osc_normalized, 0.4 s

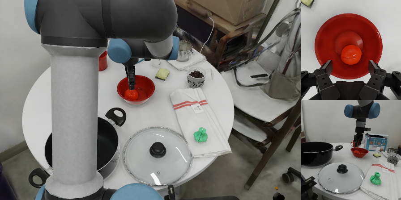R 614 -103 102, 0 0 -100, -100 8 0, 70. Camera -199 30 851, 67 -18 -72, -26 -97 0

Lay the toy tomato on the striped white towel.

[-0.023, -0.017, -0.241, -0.002, 0.000, 0.254, -0.65]
